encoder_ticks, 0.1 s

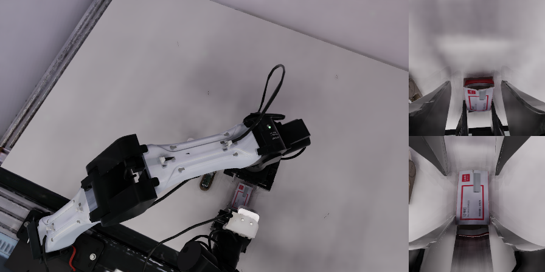R joints 73 102 33 20 62 45, 225 -43 20, 93 3 -36, 4 -100 2, 37. L joints -45 137 115 -64 0 -46, 304 -36 26, 5 -6 -100, 2 -100 6, 56. Camera 143 11 759, 29 12 -95, 40 -92 1
2874,3211,2421,2275,2752,2563,37,1534,3603,3356,1315,2053,1522,56

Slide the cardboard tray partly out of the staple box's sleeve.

2874,3211,2421,2275,2752,2563,33,1522,3590,3386,1266,2044,1510,56
